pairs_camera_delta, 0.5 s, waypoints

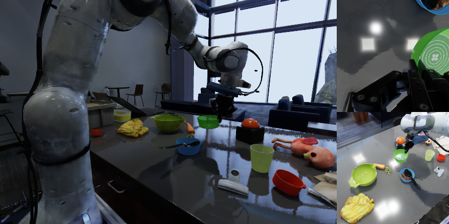R 246 38 787, -14 93 33, -73 -33 60, 3. Camera 345, -2 -98 -21

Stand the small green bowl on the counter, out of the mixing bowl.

position x=+44 y=+86 z=-51 rotation rx=+0.1 ry=-0.2 rz=+0.6 grip=-3
